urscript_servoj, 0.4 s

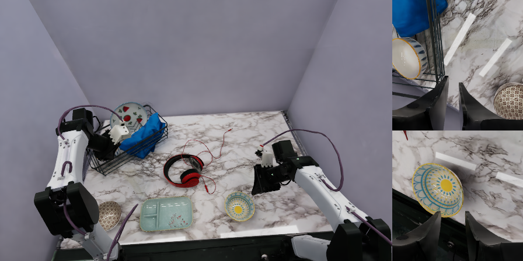R joints 3 70 52 -53 -26 -3, 218 -222 124, 26 45 -86, 23 -89 -39, 34. L joints 12 101 100 -72 25 69, 373 352 204, 35 -34 -87, -85 -52 -14, 13. Camera -119 30 881, 66 -3 -75, -6 -100 -2
servoj([0.0489, 1.2246, 0.9067, -0.9218, -0.4462, -0.0478]) # right
rq_move(158) # right
servoj([0.2161, 1.7608, 1.7473, -1.2537, 0.4362, 1.2073]) # left
rq_move(219) # left

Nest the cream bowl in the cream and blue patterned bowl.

servoj([0.0489, 1.2246, 0.9067, -0.9205, -0.4462, -0.0478]) # right
servoj([0.2567, 2.2796, 2.4073, -1.3831, 0.3204, 0.6439]) # left
rq_move(152) # left
